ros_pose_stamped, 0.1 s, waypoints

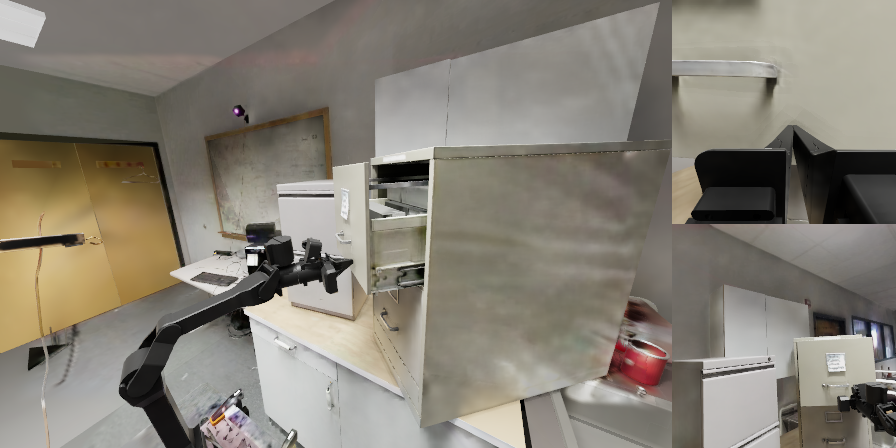R 407 -210 482, 74 -67 6, -67 -74 1, 0. Camera -92 -500 731, 81 53 -23, 54 -84 -5
pose: {position: {x: 0.4071, y: -0.2103, z: 0.4816}, orientation: {x: 0.640, y: -0.239, z: 0.680, w: 0.265}}
gripper: {position: 0.0000}

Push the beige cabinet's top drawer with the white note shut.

pose: {position: {x: 0.4221, y: -0.2256, z: 0.4817}, orientation: {x: 0.648, y: -0.232, z: 0.681, w: 0.250}}
